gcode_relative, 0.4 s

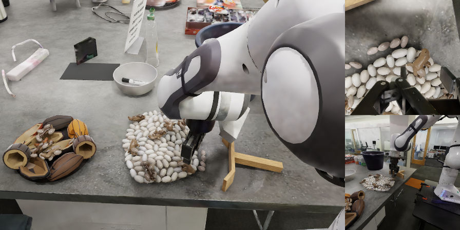R 457 138 78, 0 13 -99, -90 44 6, 55. Camera -124 199 717, 76 -1 -65, 0 -100 1

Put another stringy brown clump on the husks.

G91 G1 X-1.1 Y2.6 Z-31.1 A0.0 B0.0 C0.0 S55.9
